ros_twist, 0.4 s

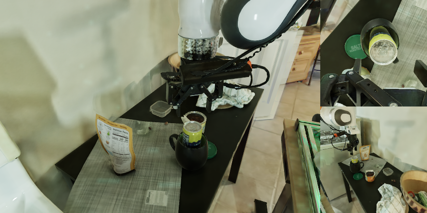R 422 123 209, 1 -3 -100, 82 57 -1, 82. Camera 297 578 537, 37 -75 -55, -91 -42 -4

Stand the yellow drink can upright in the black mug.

twist: {linear: {x: 0.000, y: 0.001, z: -0.001}, angular: {x: -0.01, y: 0.01, z: 0.00}}
gripper: {position: 0.082}
